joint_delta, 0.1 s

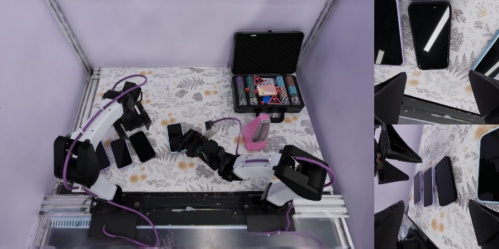R joints 61 86 29 42 19 63, 222 51 142, 73 65 -23, 21 -53 -83, 87. L joints -15 90 72 -63 -8 -46, 277 232 126, 19 8 -98, 52 -85 3, 87. Camera -171 6 965, 50 1 -87, 1 -100 -1

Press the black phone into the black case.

done
